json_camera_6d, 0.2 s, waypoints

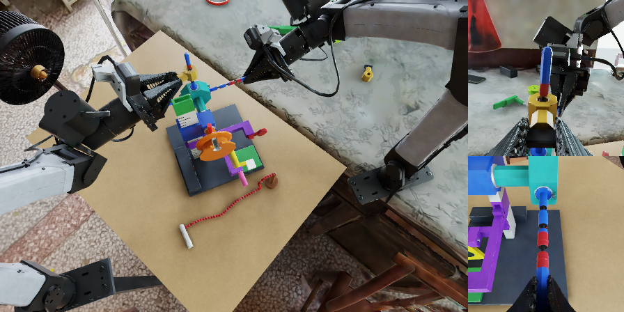R 32 -175 656, -80 48 36, -35 -86 37, 8. L -115 -143 554, 81 -57 13, 58 74 -35, 21. Camera 709, -2 -37 -93
{"right": {"position": [0.032, -0.175, 0.656], "rotation": [-0.487, -0.175, -0.856, -0.348, -0.860, 0.374], "gripper": 0.008}, "left": {"position": [-0.115, -0.143, 0.554], "rotation": [-0.108, -0.357, -0.928, 0.579, 0.737, -0.350], "gripper": 0.021}}

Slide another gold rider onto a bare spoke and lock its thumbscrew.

{"right": {"position": [0.032, -0.175, 0.656], "rotation": [-0.486, -0.173, -0.857, -0.348, -0.861, 0.371], "gripper": 0.005}, "left": {"position": [-0.117, -0.149, 0.547], "rotation": [-0.116, -0.332, -0.936, 0.586, 0.738, -0.335], "gripper": 0.008}}
